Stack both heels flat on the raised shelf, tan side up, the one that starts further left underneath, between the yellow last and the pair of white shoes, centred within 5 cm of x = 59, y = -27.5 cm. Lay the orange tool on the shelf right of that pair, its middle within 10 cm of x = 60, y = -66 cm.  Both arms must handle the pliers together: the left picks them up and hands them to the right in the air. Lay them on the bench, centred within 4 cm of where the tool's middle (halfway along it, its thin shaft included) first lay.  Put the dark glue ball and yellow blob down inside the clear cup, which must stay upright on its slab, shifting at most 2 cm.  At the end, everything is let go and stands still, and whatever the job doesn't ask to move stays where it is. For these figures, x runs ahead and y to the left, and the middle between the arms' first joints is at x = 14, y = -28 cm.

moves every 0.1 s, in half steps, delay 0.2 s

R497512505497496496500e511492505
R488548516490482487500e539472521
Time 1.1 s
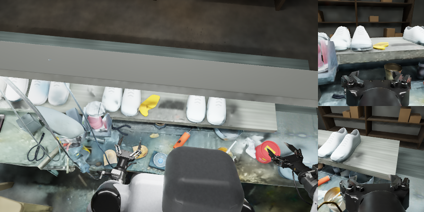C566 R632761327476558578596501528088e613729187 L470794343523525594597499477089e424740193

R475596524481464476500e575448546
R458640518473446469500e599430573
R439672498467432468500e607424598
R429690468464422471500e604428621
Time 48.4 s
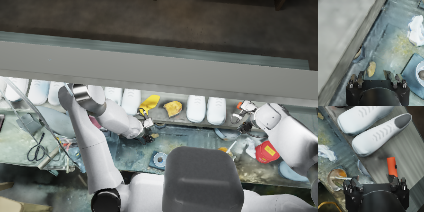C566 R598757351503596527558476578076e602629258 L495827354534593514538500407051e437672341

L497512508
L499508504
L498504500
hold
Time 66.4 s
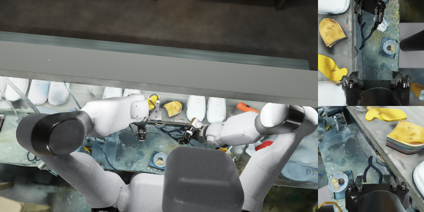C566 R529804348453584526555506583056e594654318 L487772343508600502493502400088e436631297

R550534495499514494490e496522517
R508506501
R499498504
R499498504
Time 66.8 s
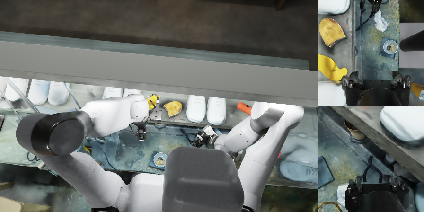C566 R549818349467588535573500568056e593664326 L487772343508600502493502400088e436631297

hold
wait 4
R500512500
R502524500
R504532499e526538511
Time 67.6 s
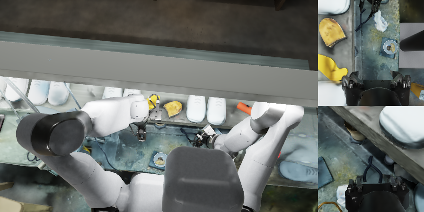C566 R549819350466587535573500569056e594665326 L487772343508600502493502400088e436631297

R504530501e533540507
R504522501
R504522497
R505526495
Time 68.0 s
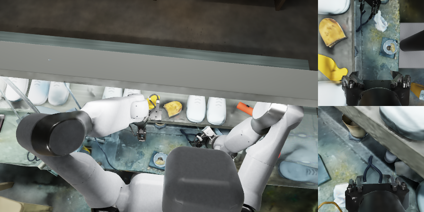C566 R549824350466587535573500569056e597670328 L487772343508600502493502400088e436631297

R509532491e519536509
R510534488e521538507
R509532489
R505520493
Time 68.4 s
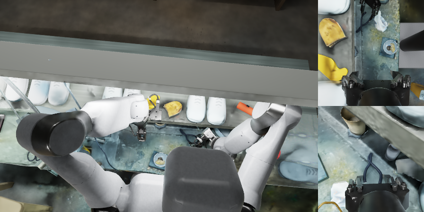C566 R550829349466587535573500569056e599676330 L487772343508600502493502400088e436631297

R505522495
R505528495
R505534493
R503520495e510524503
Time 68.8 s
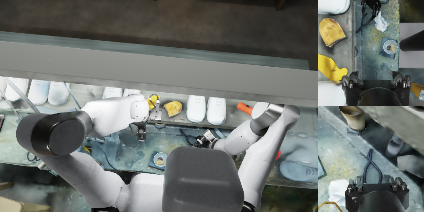C566 R551833348466587535573500569056e600680331 L487772343508600502493502400088e436631297

R503508495500500498514e512512498
R502504498500500500513
R499502496500500500511
R501502496
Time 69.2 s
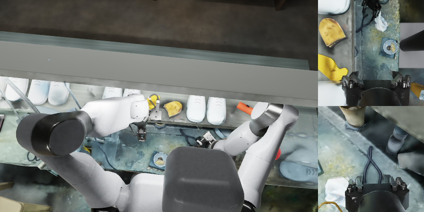C566 R551836348467587536573500569061e601684332 L487772343508600502493502400088e436631297

R501502496
R499502496
hold
R500484498
R499466496
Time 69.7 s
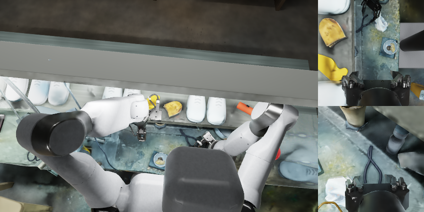C566 R551836348467587536573500569067e601683331 L487772343508600502493502400088e436631297

R501442492500500500510
R500430484500500500510
R497422480500500500518
R497422478500500500513
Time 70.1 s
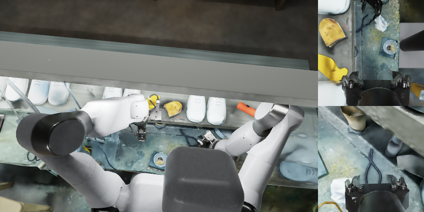C566 R551826347467587536573499569075e602674327 L487772343508600502493502400088e436631297

R498452486500500500508
R501484494
hold
hold
